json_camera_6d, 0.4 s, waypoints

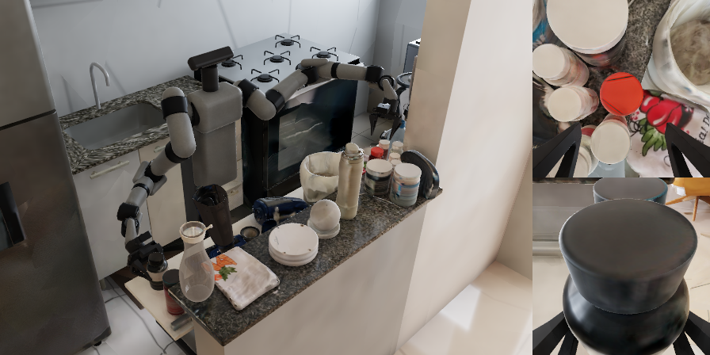R -344 301 1677, 68 65 -33, -68 41 -60, 64. L 429 -159 1968, -24 96 12, -88 -26 38, 67. Camera 1284, 0 -83 -56
{"right": {"position": [-0.344, 0.301, 1.677], "rotation": [0.254, -0.637, -0.728, -0.684, 0.414, -0.600], "gripper": 0.064}, "left": {"position": [0.429, -0.159, 1.968], "rotation": [-0.402, 0.017, -0.916, -0.885, -0.264, 0.383], "gripper": 0.067}}

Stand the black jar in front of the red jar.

{"right": {"position": [-0.343, 0.300, 1.675], "rotation": [0.252, -0.644, -0.722, -0.682, 0.411, -0.605], "gripper": 0.023}, "left": {"position": [0.429, -0.159, 1.968], "rotation": [-0.402, 0.017, -0.916, -0.885, -0.265, 0.383], "gripper": 0.068}}
